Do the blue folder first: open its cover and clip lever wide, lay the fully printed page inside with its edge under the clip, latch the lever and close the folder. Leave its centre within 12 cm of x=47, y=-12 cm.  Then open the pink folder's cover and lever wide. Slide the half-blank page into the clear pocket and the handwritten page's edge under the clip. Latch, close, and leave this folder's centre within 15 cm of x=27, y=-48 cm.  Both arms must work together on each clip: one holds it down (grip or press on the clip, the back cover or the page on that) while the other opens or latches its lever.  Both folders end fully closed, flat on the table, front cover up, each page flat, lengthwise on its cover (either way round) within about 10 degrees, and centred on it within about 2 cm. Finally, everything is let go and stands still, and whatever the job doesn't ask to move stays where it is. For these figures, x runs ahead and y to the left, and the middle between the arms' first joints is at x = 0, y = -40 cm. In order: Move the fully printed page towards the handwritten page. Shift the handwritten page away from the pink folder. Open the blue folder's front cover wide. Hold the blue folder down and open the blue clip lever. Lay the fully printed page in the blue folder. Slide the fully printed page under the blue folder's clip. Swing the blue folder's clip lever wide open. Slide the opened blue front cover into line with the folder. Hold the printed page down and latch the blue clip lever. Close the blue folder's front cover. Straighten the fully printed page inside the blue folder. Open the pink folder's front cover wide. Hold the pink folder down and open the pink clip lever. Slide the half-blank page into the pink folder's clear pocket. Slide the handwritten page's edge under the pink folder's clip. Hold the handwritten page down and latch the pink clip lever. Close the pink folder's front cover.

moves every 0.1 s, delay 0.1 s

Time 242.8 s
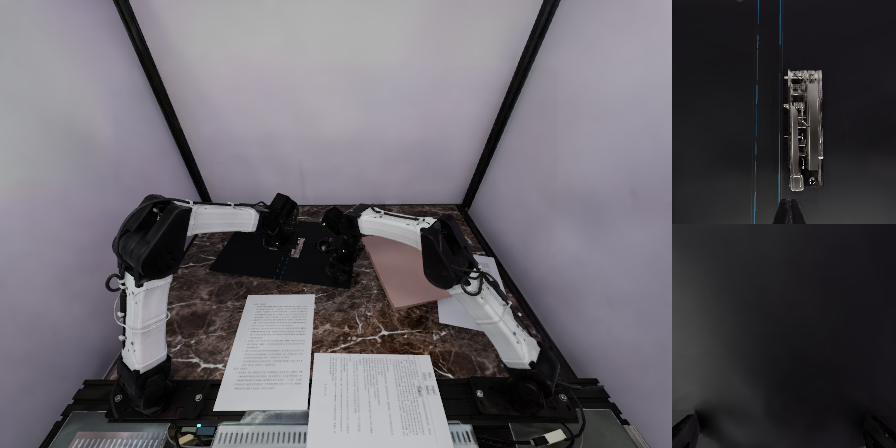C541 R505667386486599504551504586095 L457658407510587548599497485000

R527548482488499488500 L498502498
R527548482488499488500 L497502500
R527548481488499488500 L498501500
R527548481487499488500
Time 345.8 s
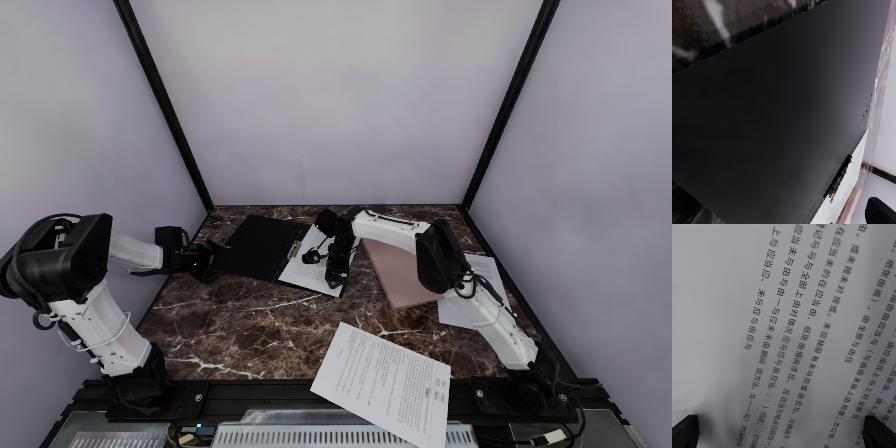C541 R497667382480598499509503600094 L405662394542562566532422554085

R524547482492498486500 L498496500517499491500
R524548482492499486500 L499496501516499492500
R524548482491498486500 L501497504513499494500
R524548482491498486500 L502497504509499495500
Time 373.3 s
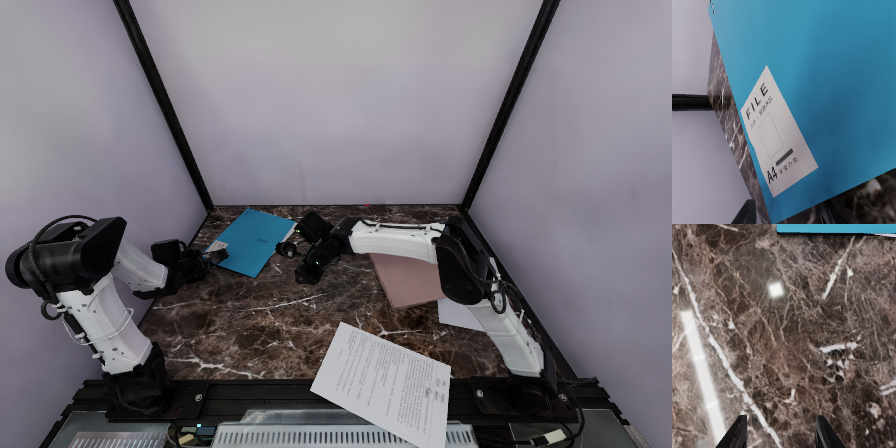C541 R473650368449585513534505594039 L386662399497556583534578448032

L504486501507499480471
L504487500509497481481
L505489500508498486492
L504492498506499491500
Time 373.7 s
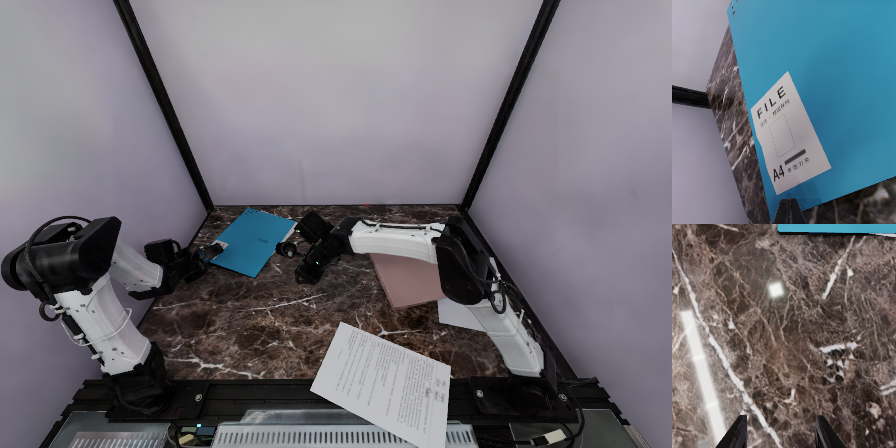C541 R473650368449585513534505594039 L386660400504552585549573453000

L503499495503500495500
L502502493501501497500
L502504493
L502504492
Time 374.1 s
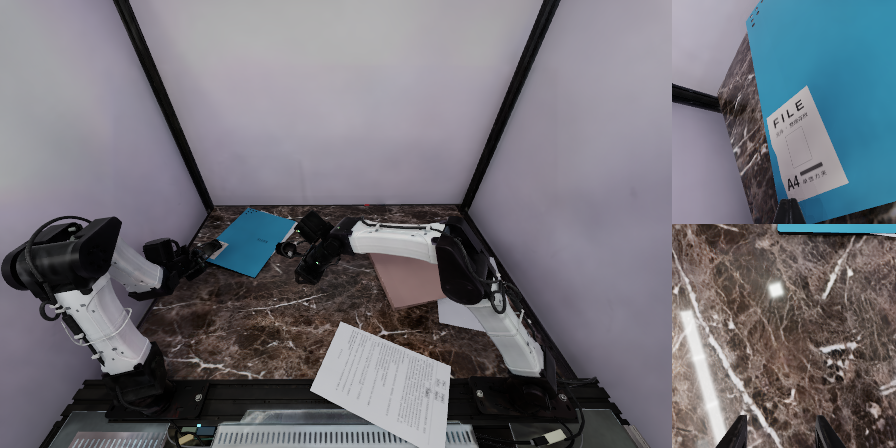C541 R473650368449585513534505594039 L386657401505548587553573457000

L502504494
L502502496
hold
hold
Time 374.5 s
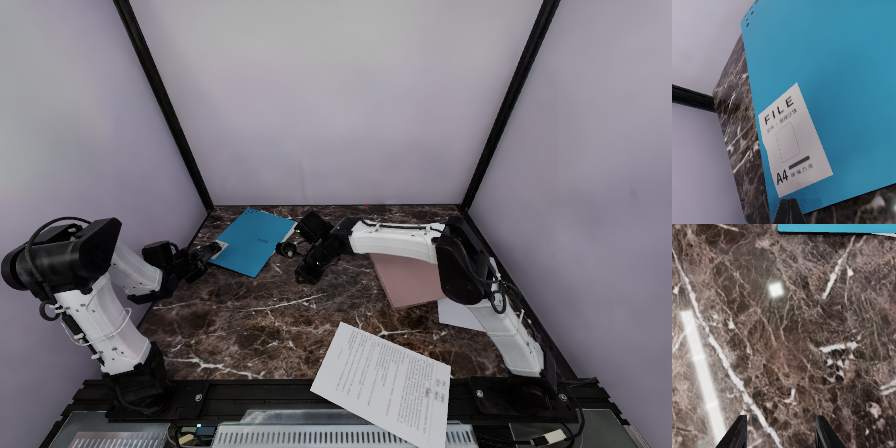C541 R474650368449585513534505594039 L387659399507549587554572456000

hold
hold
L498499491499499500517
L498498482499499500517
L498495479500501503533
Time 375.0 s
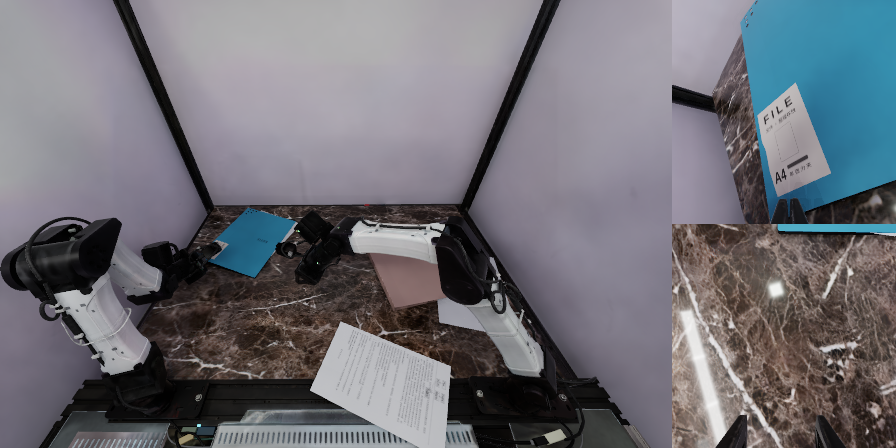C541 R474650368449585513534505594039 L387659398507549587554571455009

L499488482503504506519
L501485493505509513524
L502488498506513518513
L504490503507516522521
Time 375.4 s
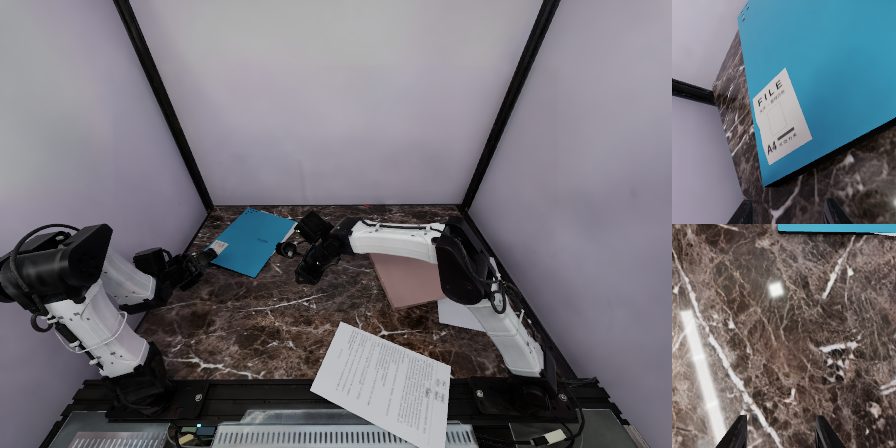C541 R474650368449585513534505594039 L386658392507549587551573455042

L504490504508517524514
L504491505508518525521
L504493506507518526513
L504494506507518526521
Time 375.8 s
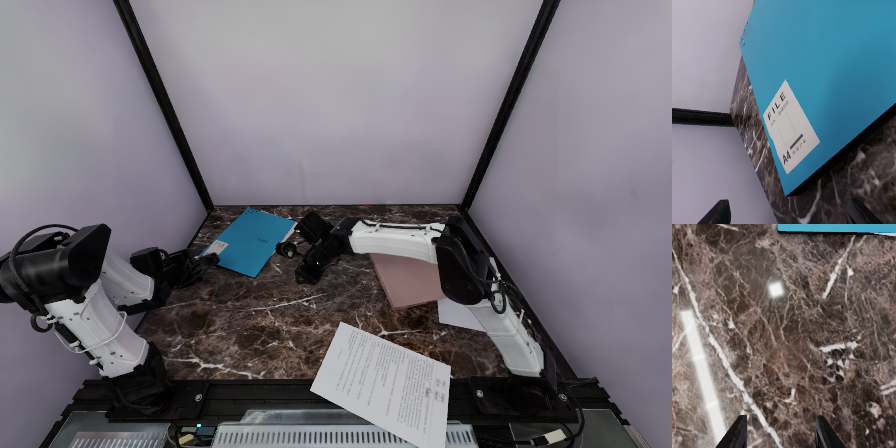C541 R474650368449585513534505594039 L387656393510545589529584454067

L504493508507518526513
L504492509508518526520
L503491511509518526512
L502493516510514520508
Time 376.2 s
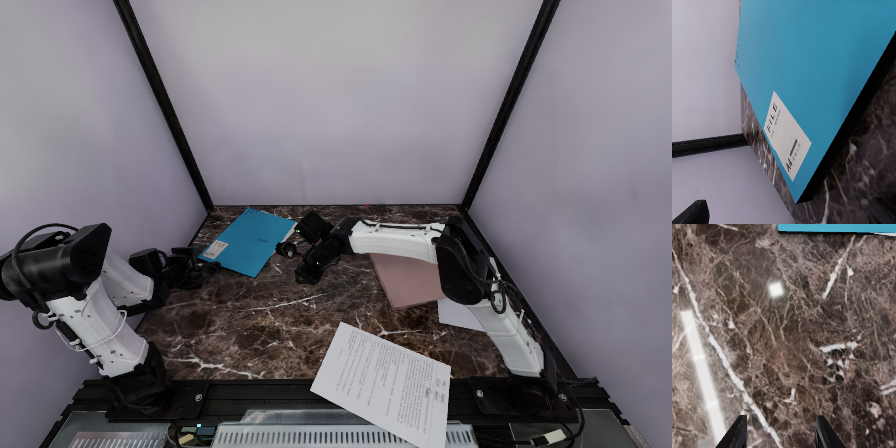C541 R474650368449585513534505594039 L389657392515544589503589455091

L502495519511509514500
L502497521510506508500
L502495521509504506500
L502495520506503504500
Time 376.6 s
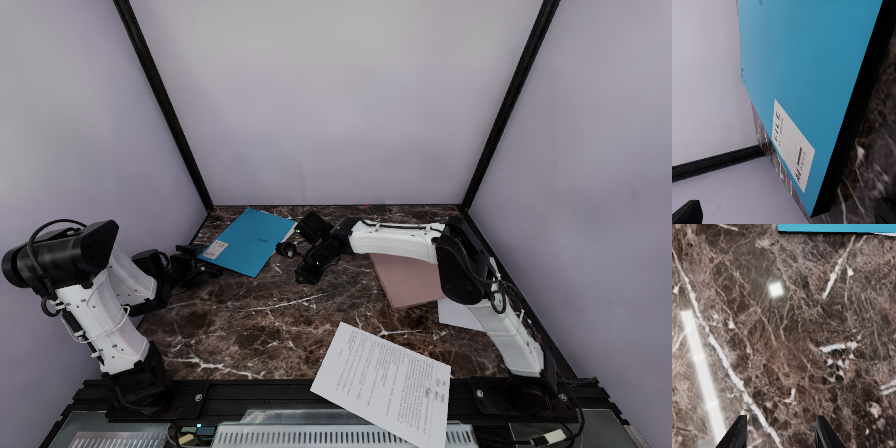C541 R474650368449585513534505594039 L389657395518539590490592462095

L503496519503502503500
L505496519502501503500
L506497519501501503500
L504498519
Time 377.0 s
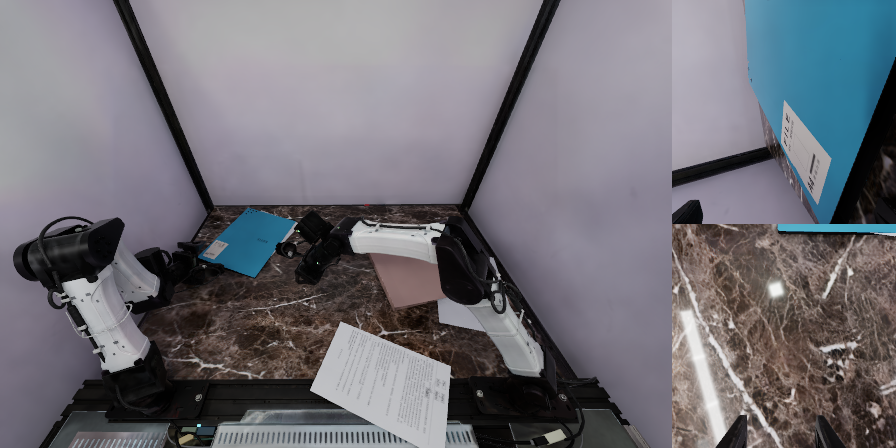C541 R474650368449585513534505594039 L389657399519536591488593465095

L502498518
L501499515
L502501515
L503501515
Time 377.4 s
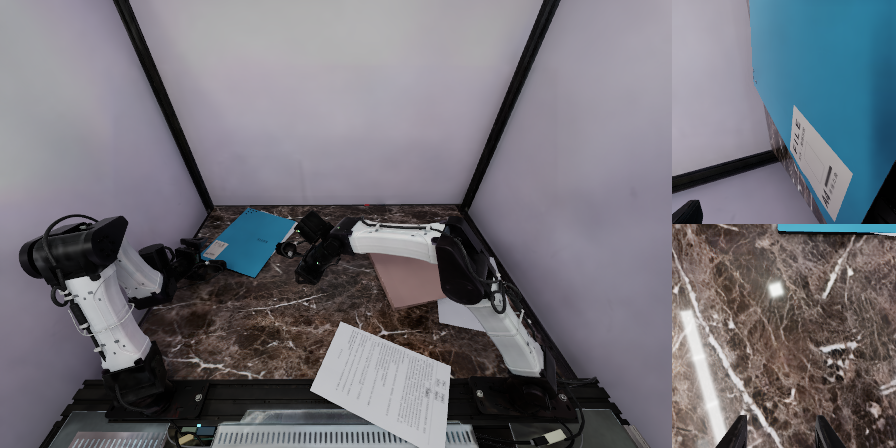C541 R474650368449585513534505594039 L390656402519535592487593467095

L502502515
L502501512
L501501509
L501501507
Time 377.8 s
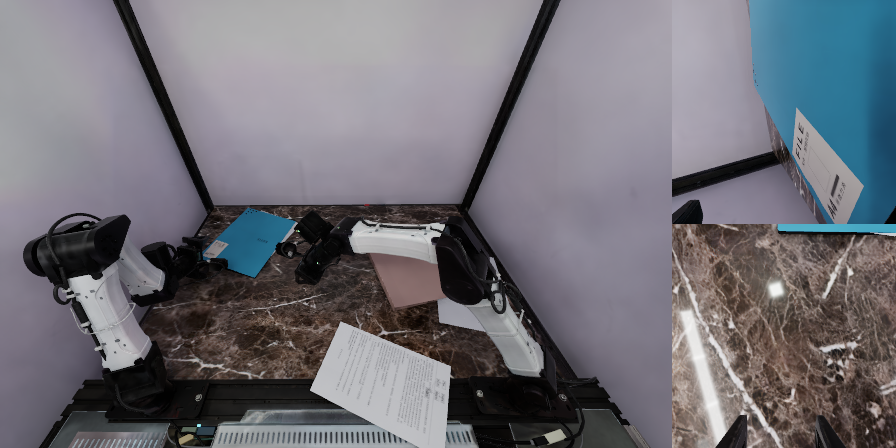C541 R474650368449585513534505594039 L390656404519535592487593467095

L502500508
L502500508
L502500507
L500501504
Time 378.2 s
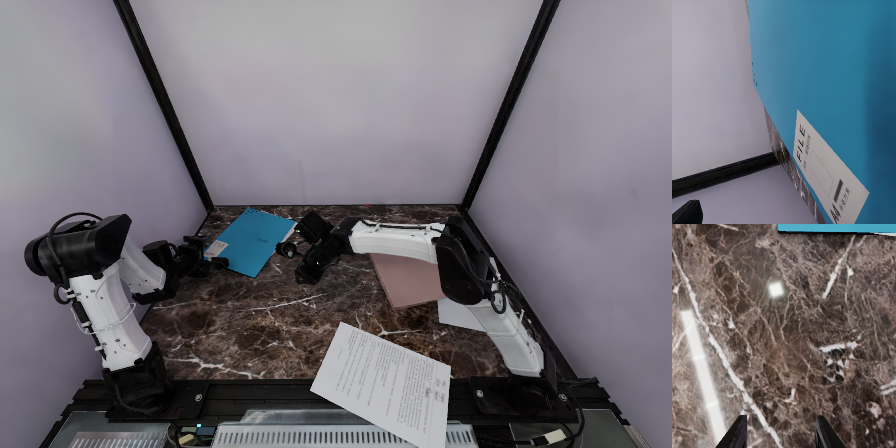C541 R474650368449585513534505594039 L391656405519536591486593466095

L499502501
hold
hold
hold
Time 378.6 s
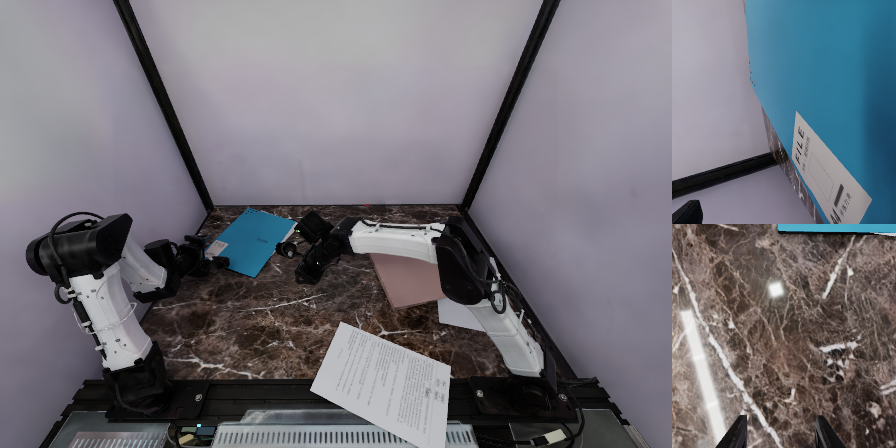C541 R474650368449585513534505594039 L391657405518537591486593465095

hold
L498498500499501495491
L497497500497502489491
L496498499495502485481
L495498498494503482487
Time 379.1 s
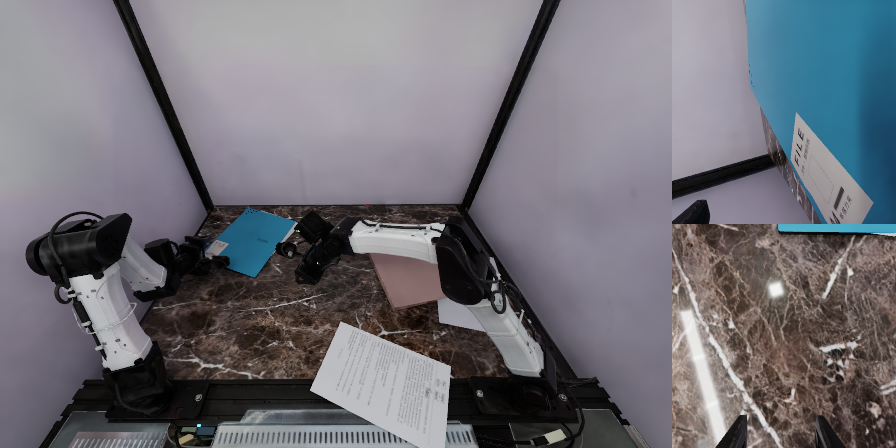C541 R474650368449585513534505594039 L391657406520538590490592463085

L496499498493502481476
L497499498492503481484
L499500497492503481473
L500501496492504481483
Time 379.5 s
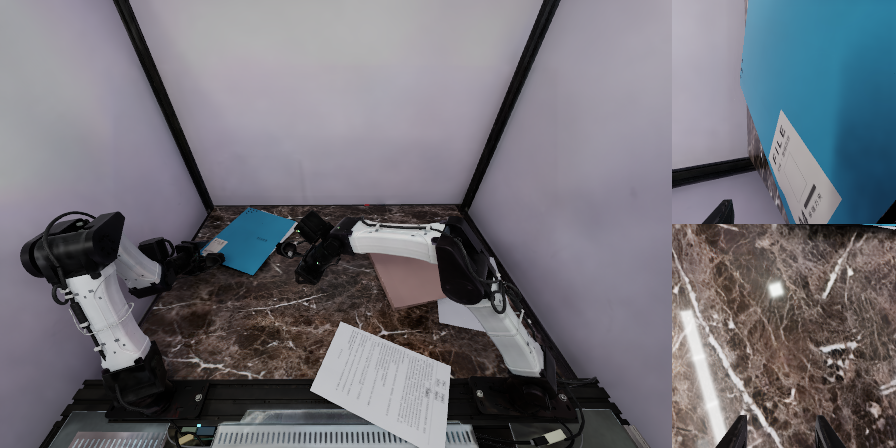C541 R474650368449585513534505594039 L388659406525542587504590456057

L501501495492504480473
L501502494491504480483
L502503493493503480475
L502502492495502481485
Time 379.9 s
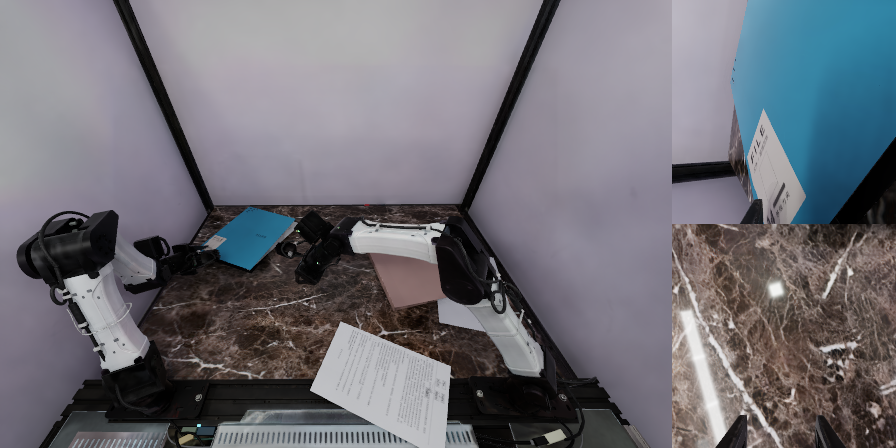C541 R474650368449585513534505594039 L388660406533544584517584449025

L503502491497502482478
L503500491499501483486
L503500492499501486492
L507507489496502489494
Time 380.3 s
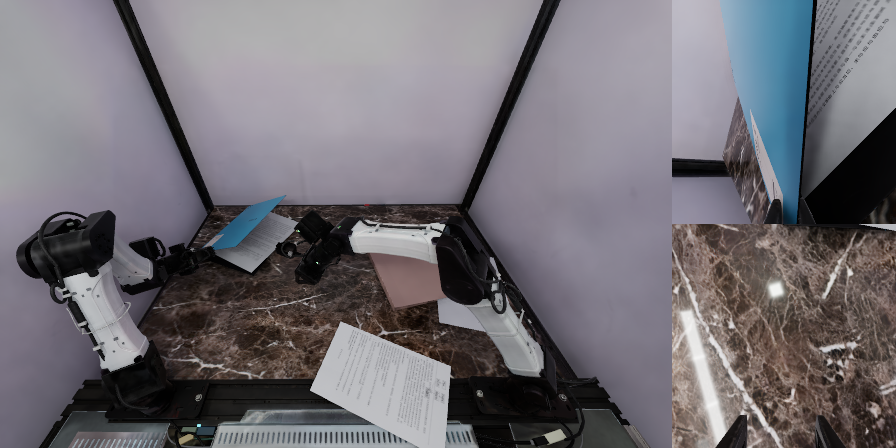C541 R474650368449585513534505594039 L386658406537540584528582449008

L507508489496503491494
L507507489496503493494
L507508489496503493494
L507508489496503494494
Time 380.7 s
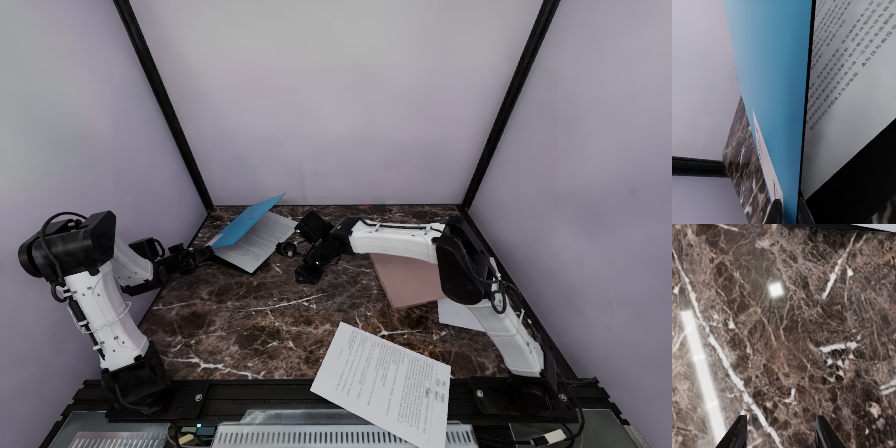C541 R474650368449585513534505594039 L386658406538538584531581450007

L506508489496502495494
L506509490496502496494
L505509491496501497495
L503509493496500498495
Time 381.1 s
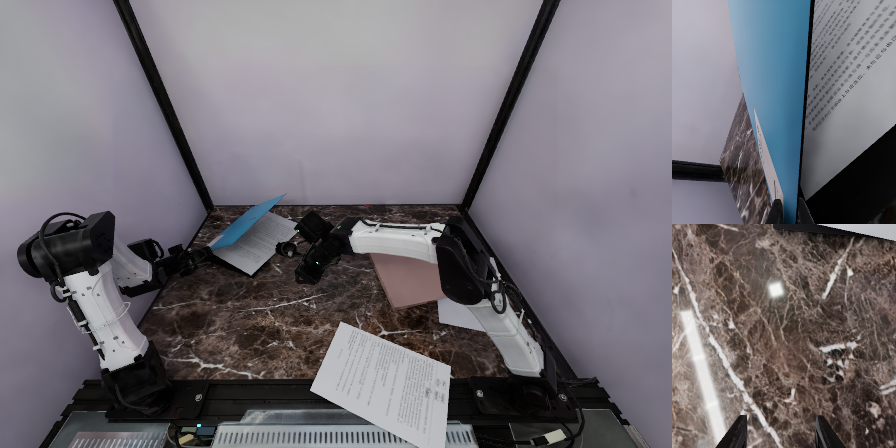C541 R474650368449585513534505594039 L387658404542536583532580449007

L502508495496499499495
L501508496496499499495
L500507497496499499495
L500507498496499499495
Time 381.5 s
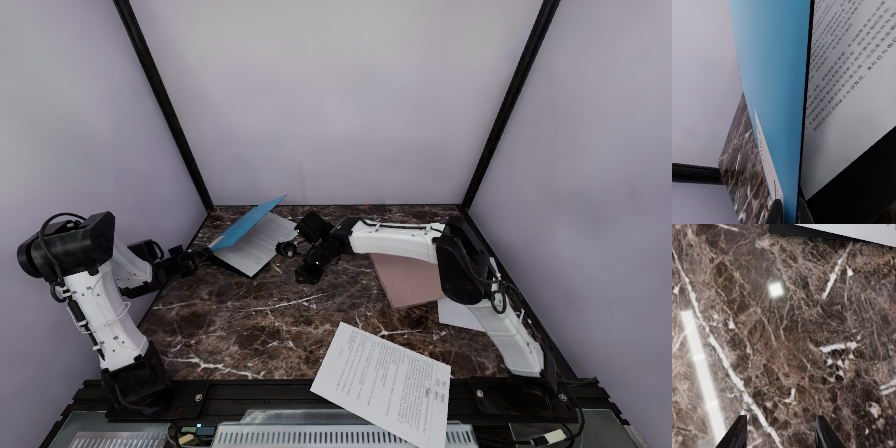C541 R474650368449585513534505594039 L388658404542536583533580449007

L500506498497499499495
L500506498497499499495
L500506498497499499495
L500506498497499499495
L500506498497499499495
L500506498497499500495
L500506498497499500495
L500505498497499500495
L499505498497499500495
L499505498
L499505498
L500504498
L500503499
hold
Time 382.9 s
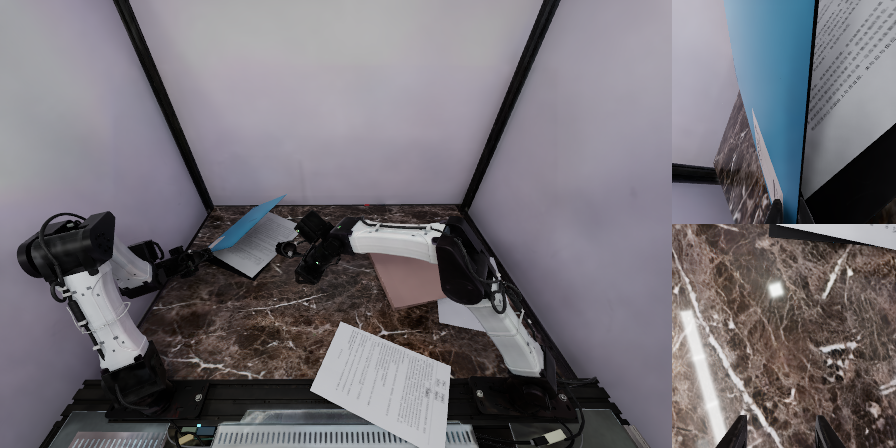C541 R474650368449585513534505594039 L388658403543537582533579448007

L499502500
L496499500500496493494
L494496501501494486494
L494494501501491479494
L494492501502489475494
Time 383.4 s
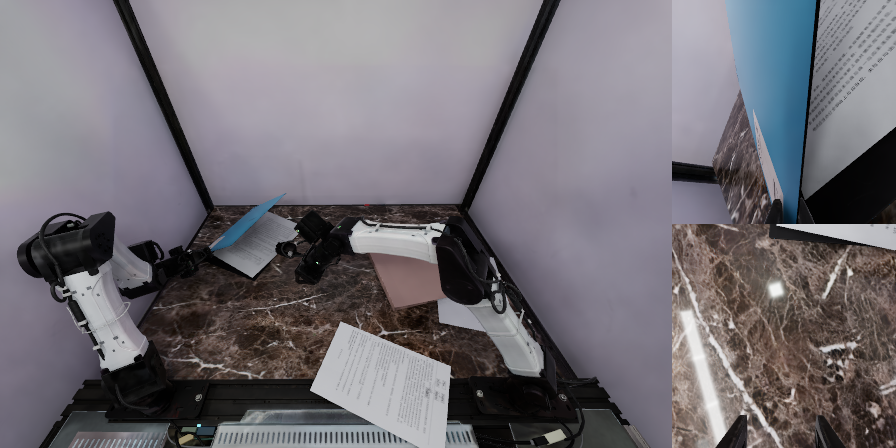C541 R474650368449585513534505594039 L388658403543535583537577448007

L498491498502486474495
L502490496501485473495
L506490494501484473496
L508490495500483473497
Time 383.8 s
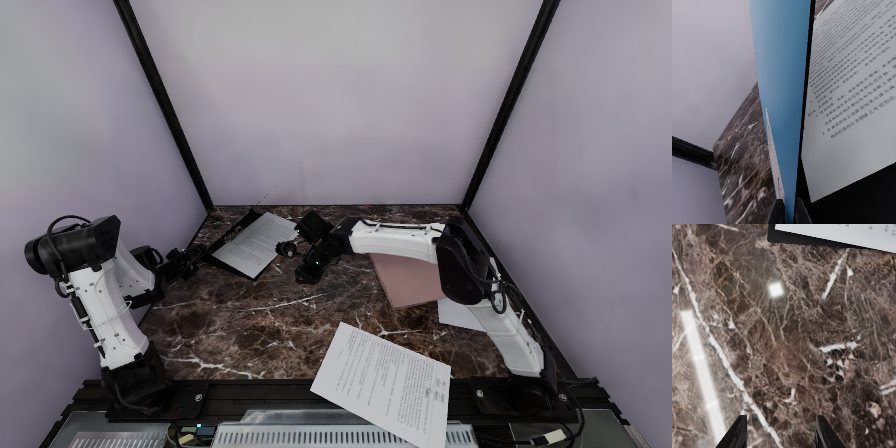C541 R474650368449585513534505594039 L387656402539526588558567454004

L518491491499483475497
L528492486497484475498
L535493482496484476499
L539492481495485476499
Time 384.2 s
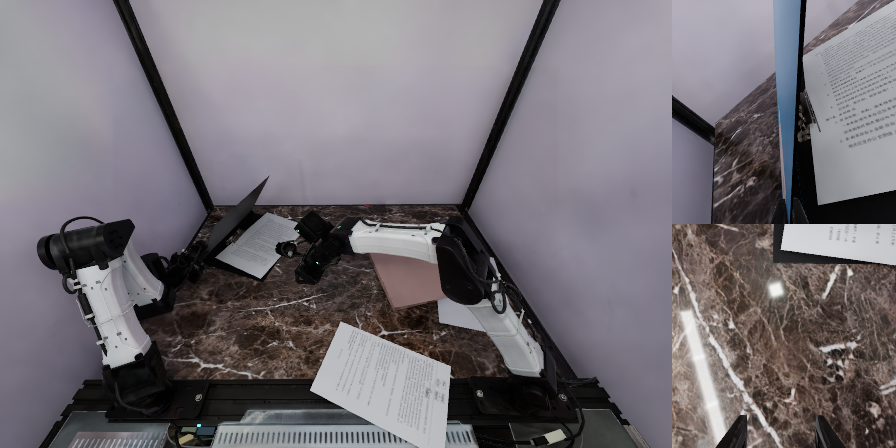C541 R474650368449585513534505594039 L390655400526522594578552466002

L540493480493488477499
L540495480492491478499
L540497479490493479500
L540498479489494480500
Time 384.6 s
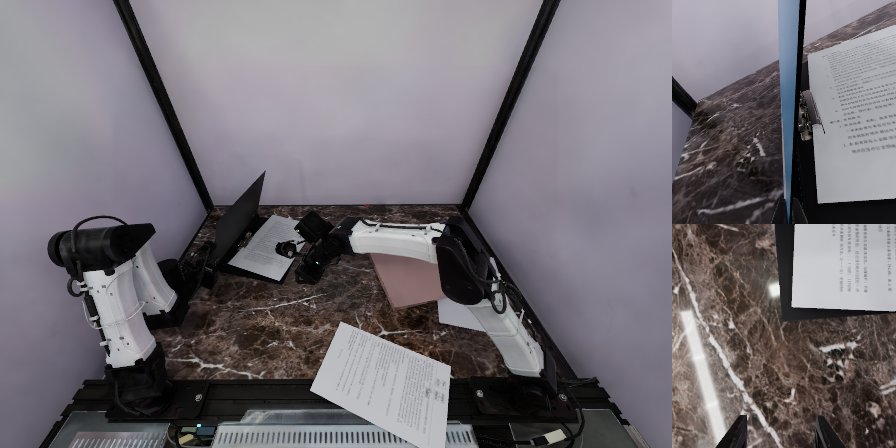C541 R474650368449585513534505594039 L402654393518526595590534474001

L542498479489496481500
L542499478490497482500
L542499479491498483500
L542500478491498484500
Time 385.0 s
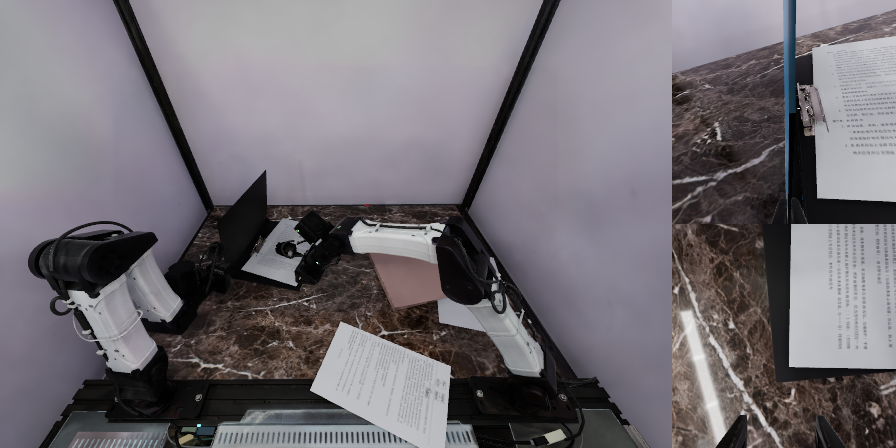C541 R474650368449585513534505594039 L413654386517533593596516477001

L541502478491499485500
L537505479491500487500
L532507481492501488500
L522508486493502492500
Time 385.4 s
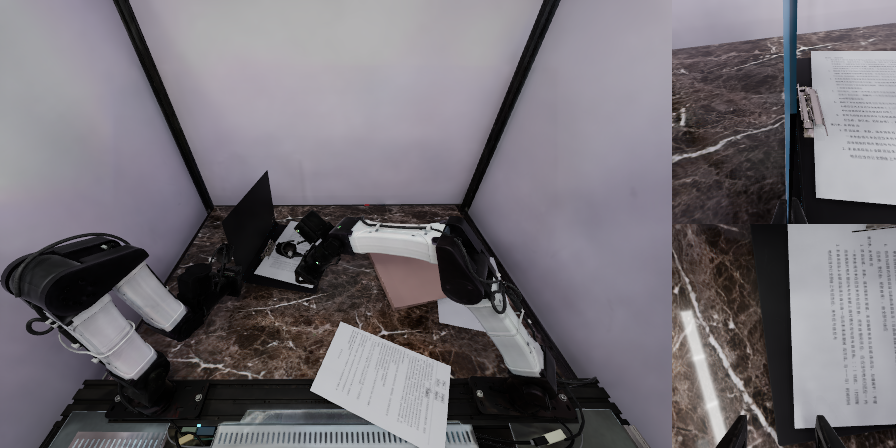C541 R474650368449585513534505594039 L424652381517535592598502481001

L521508487494503493500
L521509487494505494500
L522509486494506495500
L522509487494507495500
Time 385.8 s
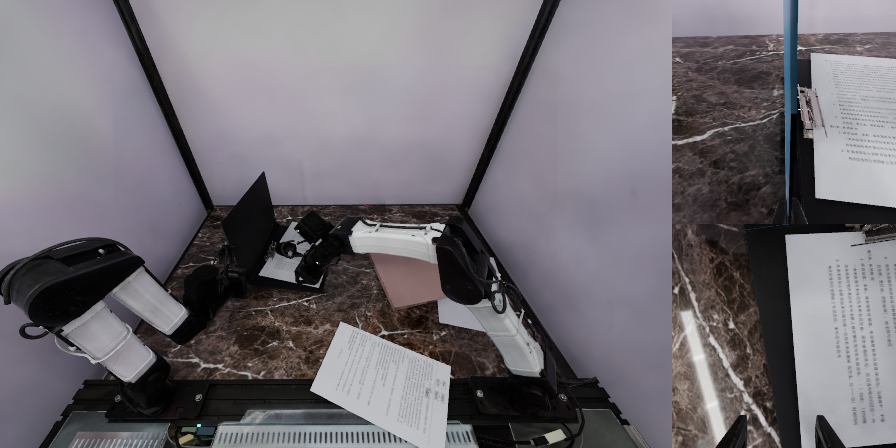C541 R474650368449585513534505594039 L427652379516535592599495485001

L522510487493507496500
L523510487493508496500
L523511487493508496500
L523511487493509497500
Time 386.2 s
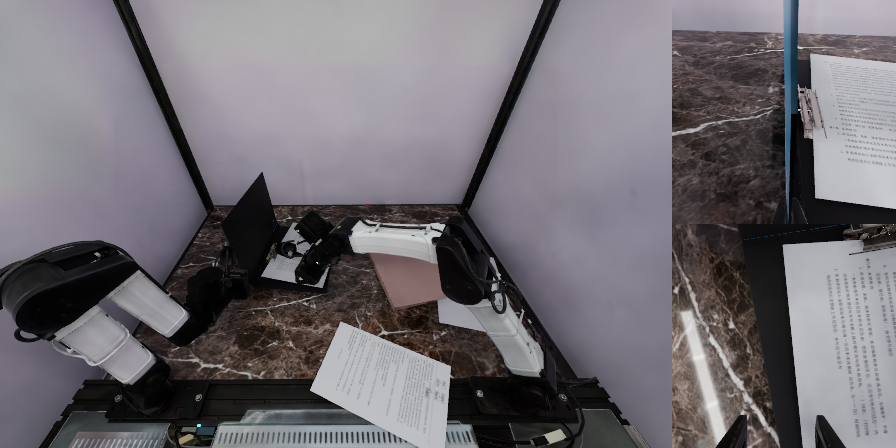C541 R474650368449585513534505594039 L429652377515536592599491487001

L521511489494509498500
L520511490494510499500
L518511492494510499500
L518511492494511499500
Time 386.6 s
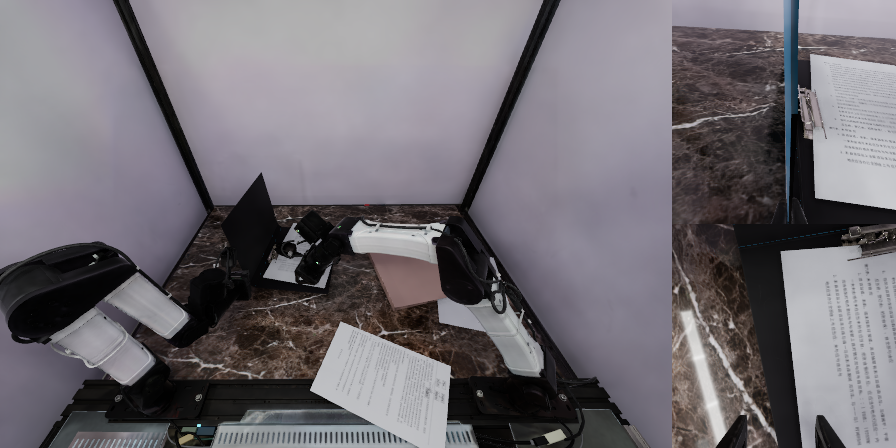C541 R474650368449585513534505594039 L430652376515536592599489488001

L518511492494511499500
L518511492494511499500
L517511492494511499500
L517511493494511500500
L515511493496509500500
L512512494498508500500
L509510495500506499500
L505509495502504499500
L501507495503503499500
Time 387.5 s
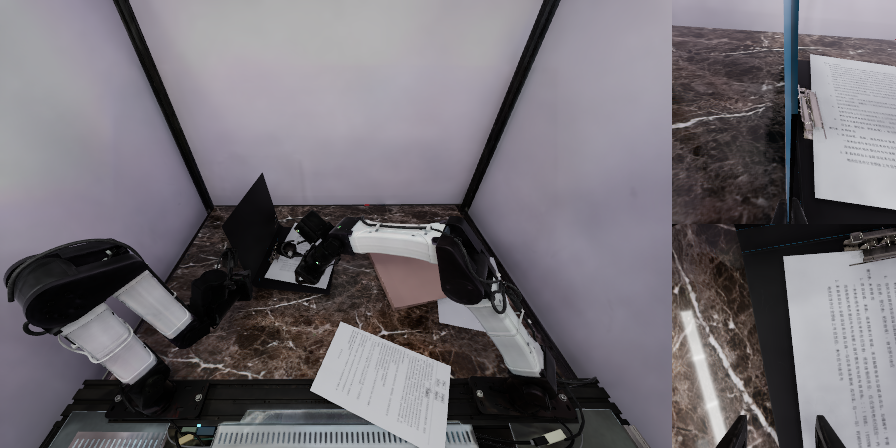C541 R474650368449585513534505594039 L431652377516535592599488488001

L499506496503501500500
R496506505500498500500 L502504496503501500500
R493511510500496500500 L506502496503500501500
R489516515500494500500 L513502495
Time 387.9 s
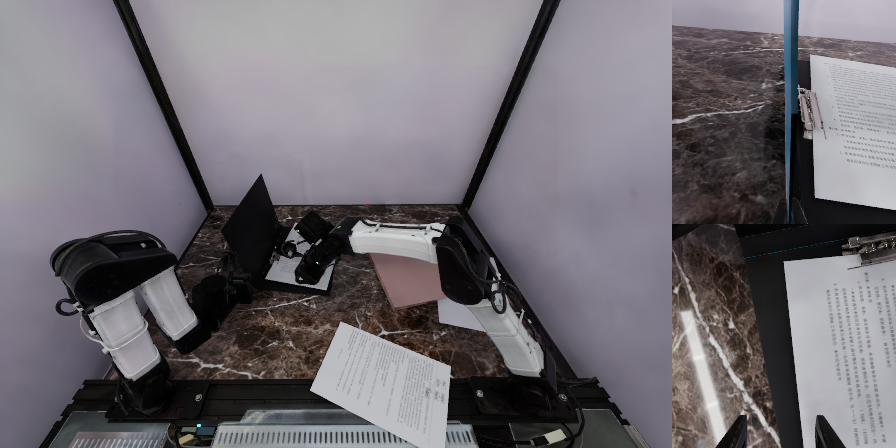C541 R473650368449585513533505594039 L431655376516532593598487488001

R486524517499492500500 L518501495
R492532512498493498500 L516501497
R496538508496493496500 L517501499
R496534505496493496500 L516501500
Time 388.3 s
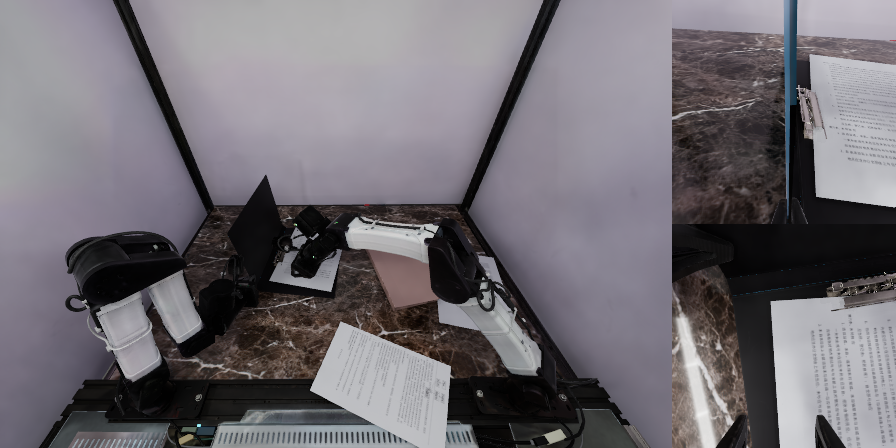C541 R470650373446583514530503595039 L435655374515531594599490488001

R492528506497492498500 L518501500
R494525504497494498500 L516501501
R498524501497495498500 L515501501
R500522498496496498500 L514501501
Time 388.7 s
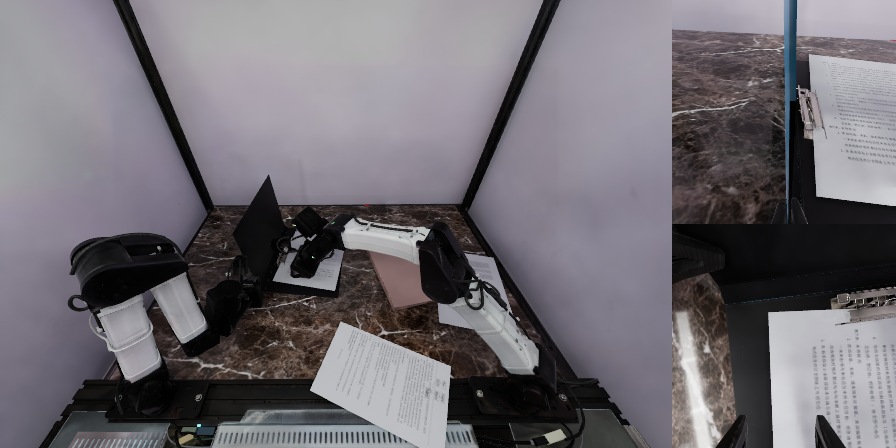C541 R468653376446584511526503597039 L438655374513531594599491489001

R499520498497497498500 L517501501500502498500
R499520498497497498500 L518501500500503498500
R499520499497498498500 L519501500500503498500
R500519499497498498500 L516500500499503497500
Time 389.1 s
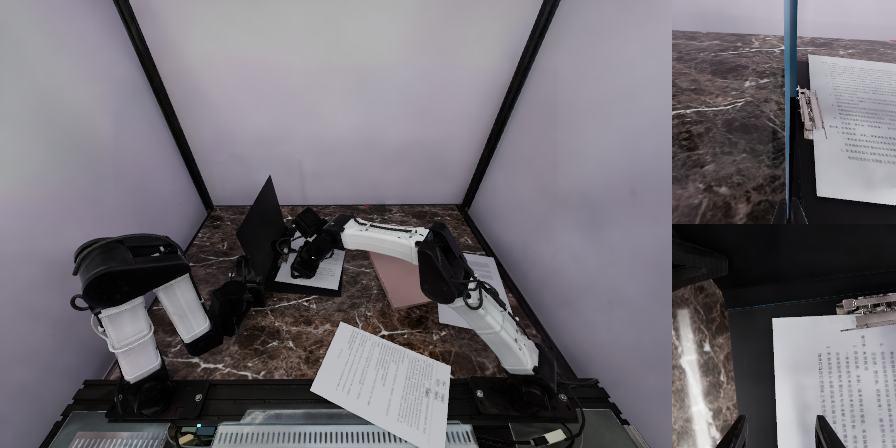C541 R468654375446584510524504597039 L440655374512531594599491490001

R501513499497499499500 L513501500499504498500
R501504500 L511501501499504498500
R499496501 L510501501499504498500
R498495500 L510501501499504498500
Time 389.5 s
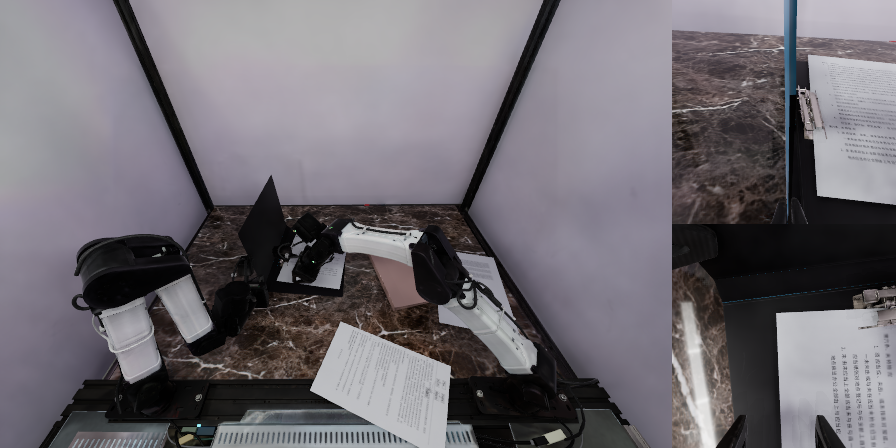C541 R469660375448585506523507597039 L441655374512531594599491491001

R498495500 L510501501499504498500
R498495500 L510501501499504498500
R498495500 L510501501499504498500
R498496500 L510501501499504498500
R498496500 L510501501499504498500
R498496500 L510501501499504498500
R499496501 L510501501499504498500
R499496501 L510500501499504498500
R499496501 L510501501499504498500
R499496501 L510501501499504498500
R499496501 L510501501499504498500
R499496501 L510501501499504498500
R499496501 L510501501499504498500
R500497501 L510501501499504498500
R500497501 L510501501499504498500
R500497500 L510501501499504498500
R500497500 L510501501499504498500
R500498500 L510501501499504498500
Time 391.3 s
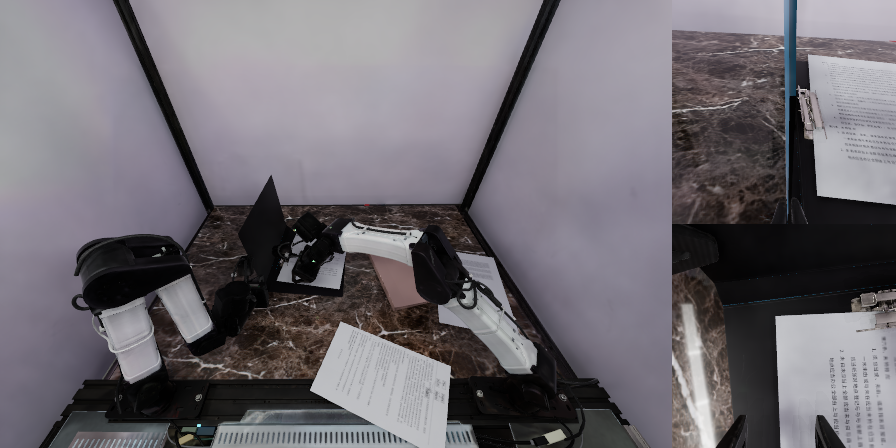C541 R468659375447585507523507597039 L441655374512531594599491491001

R500498500 L510501501499504498500
R500498500 L510501501499504498500
R500498500 L510500501499504498500
R503505500501499499500 L510501501499504498500
R504510500500498498500 L510501501499504498500
R505515500500497498500 L510501501499504498500
R505515498500497497500 L510501501499504498500
R506518498499497497500 L510501501499504498500
R507521497499497496500 L510501501499504498500
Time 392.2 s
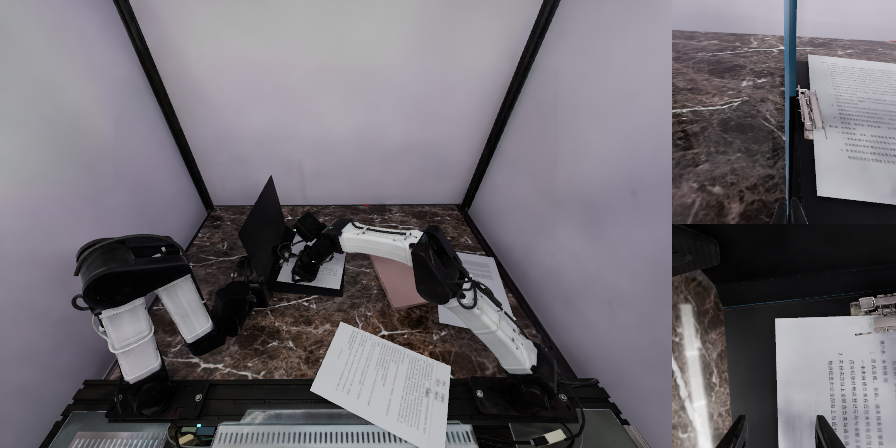C541 R468659376447584507521505598039 L441655374512531594599491491001

R508524497498497496500 L510501501499504498500
R509526497498497496500 L510501501499504498500
R509527498498497496500 L510501501499504498500
R509527498498497496500 L510501501499504498500
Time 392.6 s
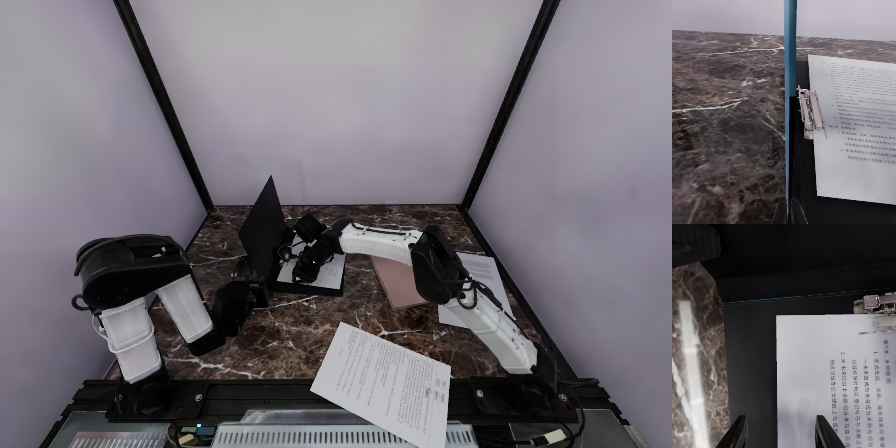C541 R468661376447585507520505598039 L441655374512531594599491491001

R507524498498497496500 L510501501499504498500
R507523497497498497500 L510501501499504498500
R506522496497498497500 L510501501499504498500
R506522496497498497500 L510501501499504498500
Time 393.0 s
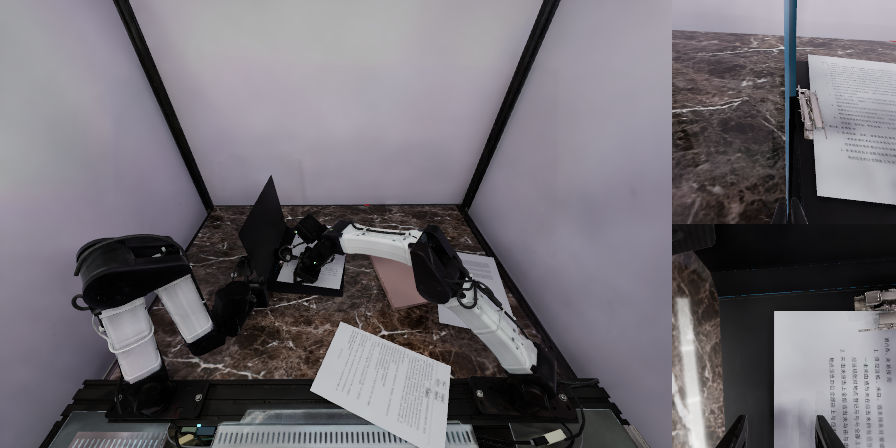C541 R469661376448585507519504598039 L441655374512531594599491491001

R507522496497498496500 L510501501499504498500
R507522496497499496500 L510501501499504498500
R507521497497499496500 L510501501499504498500
R506520497497499497500 L510501501499504498500
